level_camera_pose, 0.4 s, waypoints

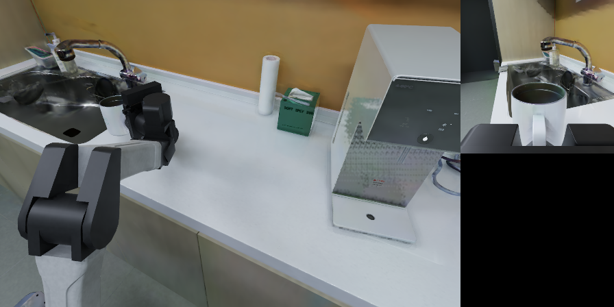R -286 410 615, -74 2 67, 67 5 74, 11. Camera 544, 0 65 76, 100 0 0
R428603404426502567567505574011

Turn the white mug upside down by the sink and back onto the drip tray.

R428600404426500567567503574000
